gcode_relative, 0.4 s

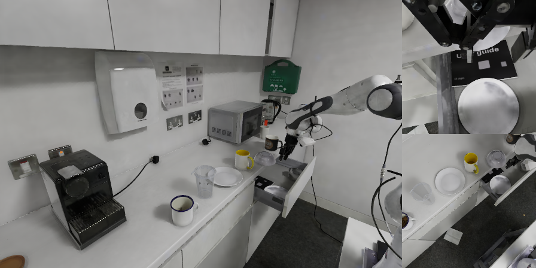R 528 -352 44, 18 15 -97, -18 -97 -18, 53. Camera 228 773 601, 61 -71 -35, -76 -65 0

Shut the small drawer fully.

G91 G1 X-45.5 Y1.0 Z-15.8 A3.6 B-4.2 C-4.1 S45.2
